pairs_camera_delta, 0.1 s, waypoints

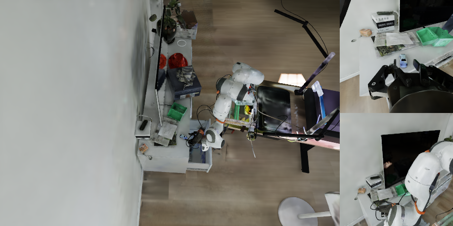R 158 213 1919, -74 -8 67, 49 -75 45, 62. Camera 2320, 0 -50 -87

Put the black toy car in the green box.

position x=+2 y=+1 z=-1 rotation rx=-0.1 ry=+2.4 rz=-1.4 grip=-1
